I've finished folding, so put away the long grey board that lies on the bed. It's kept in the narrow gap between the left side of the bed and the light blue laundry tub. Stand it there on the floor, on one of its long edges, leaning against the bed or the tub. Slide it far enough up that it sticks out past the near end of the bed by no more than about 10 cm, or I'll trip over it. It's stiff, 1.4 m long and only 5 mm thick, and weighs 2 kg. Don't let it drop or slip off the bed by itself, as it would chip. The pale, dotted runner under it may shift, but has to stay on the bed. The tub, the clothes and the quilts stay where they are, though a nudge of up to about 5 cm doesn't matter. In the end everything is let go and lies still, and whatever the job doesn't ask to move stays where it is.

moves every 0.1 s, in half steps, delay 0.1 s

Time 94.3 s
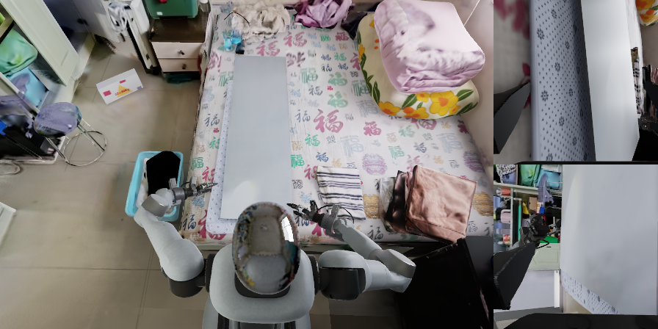C561 R549847378416527547530595499100e627761282 L454854412583540539546411495099e405751336

hold
hold
R499500498
R497500499
R489500497500502500500
R482498495
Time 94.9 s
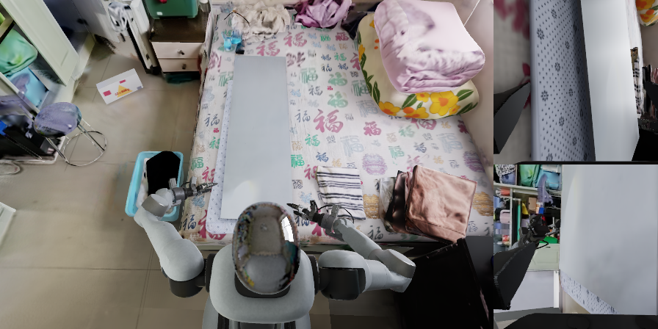C561 R549847379417528548531595499100e627761282 L454854412583540539546411495099e405751336

R469498489499502503500
R465498488
R458496486501502502500
R456496487501504502500
R453496485
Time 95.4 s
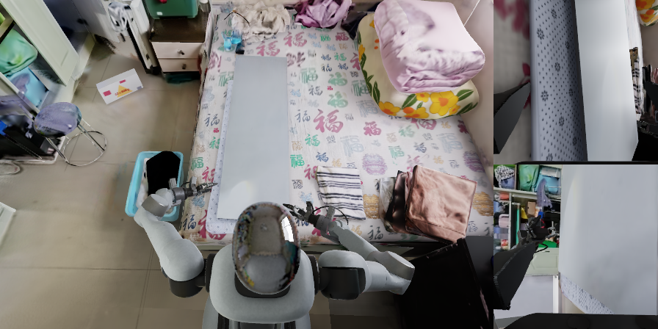C561 R541847377418527551531595498100e626763280 L454854412583540539546411495099e405751336

R452496486499502503500
R455496489
R454494487501502502500
R454496487501504502500
R453498485
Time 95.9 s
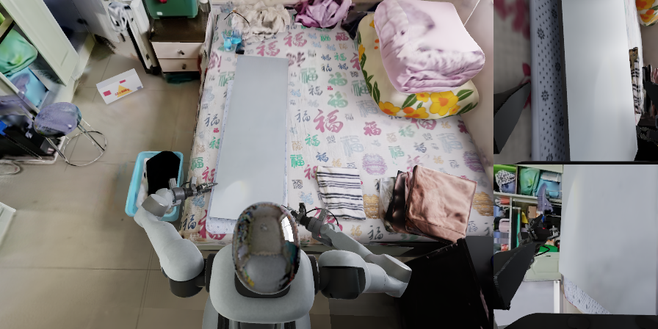C561 R533847377420527554530595497100e624765278 L454854412583540539546411495099e405751336

R453496485499502503500
R458496486
R469496487
R471500488498500501500
R476502489
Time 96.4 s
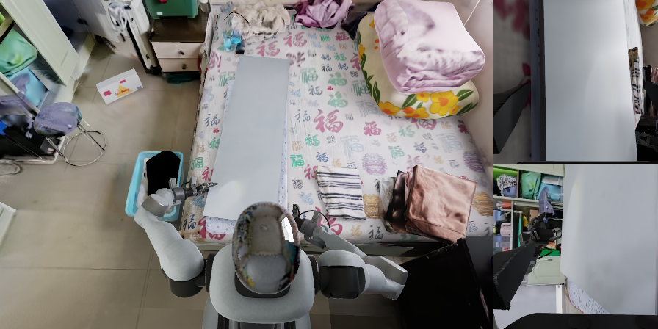C561 R526847376422527556530595496100e622767277 L454854412583540539546411495099e405751336

R470496486501500502500
R477498488
R479500488
R479500488500500500500
R480498490
